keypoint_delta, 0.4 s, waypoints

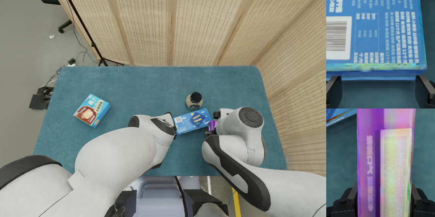R 256 732 132, 0 100 0, 99 0 -12, 36. L 58 814 198, 52 84 16, 30 -1 -95, 63. Camera 859, 0 93 37, 100 0 0

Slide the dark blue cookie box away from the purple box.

R500500503536499496465499504 L497494500500503492492502511
